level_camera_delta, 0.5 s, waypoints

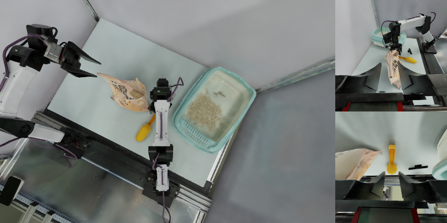R -64 816 79, -14 98 -14, 82 4 -58, 43. L -299 568 246, 97 6 -25, -25 2 -97, 52. Camera 907, 1 99 11, 100 -1 0

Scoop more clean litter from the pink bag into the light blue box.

R500508500498501500501 L500500500500500500501
